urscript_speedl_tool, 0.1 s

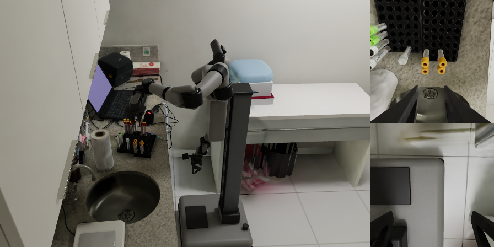R 56 1650 1852, -30 95 -2, -7 0 100, 89. L -254 1032 1510, 1 100 -2, 99 -1 -10, 29. Base. Camera 1224, 0 56 83, 100 0 0

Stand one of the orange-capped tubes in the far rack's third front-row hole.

speedl(in_tool([0.000, 0.000, 0.000, 0.00, 0.00, 0.00]), a=5) # right
rq_move(2) # right
speedl(in_tool([-0.031, 0.071, 0.151, -0.06, 0.05, 0.12]), a=5) # left
rq_move(174) # left
set_base([0.000, 0.000, 0.00])
